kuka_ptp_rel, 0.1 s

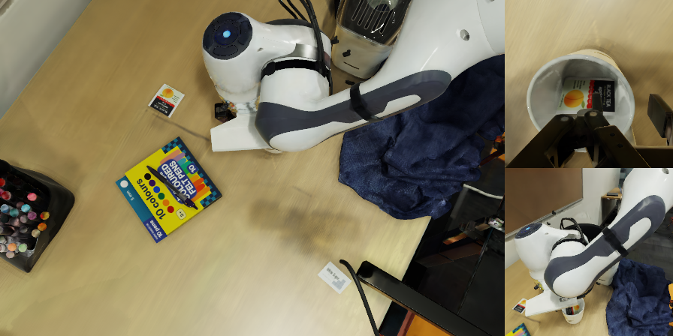R joints -2 58 17 -76 -22 124 82, 691 125 86, -11 -7 -99, 87 48 -13, 47. Camera 538 436 980, 13 -24 -96, -88 -47 0

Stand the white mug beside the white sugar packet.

PTP_REL {A1 -0.02, A2 0.15, A3 0.05, A4 0.20, A5 0.00, A6 -0.14, A7 -0.09}
GRIP(46.5)
